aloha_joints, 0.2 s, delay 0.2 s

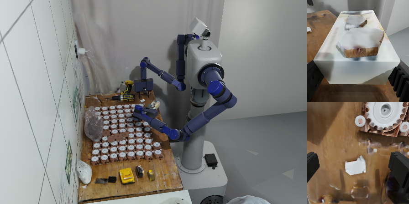R joints -87 120 95 -123 -32 120 -118, 385 -231 78, 1 4 -100, 99 13 1, 66. L joints 46 94 -27 -57 -107 67 87, 335 -96 43, -46 -82 -35, -87 50 -1, 51. Camera 515 1619 1291, -9 -82 -56, -99 11 0
[0.805, 1.646, -0.473, -1.001, -1.859, 1.164, 1.514, 0.63, -1.511, 2.089, 1.651, -2.143, -0.558, 2.087, -2.064, 0.80]

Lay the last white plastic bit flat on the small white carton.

[0.805, 1.646, -0.473, -1.001, -1.859, 1.164, 1.514, 0.14, -1.505, 2.098, 1.781, -2.151, -0.590, 2.028, -2.205, 0.79]
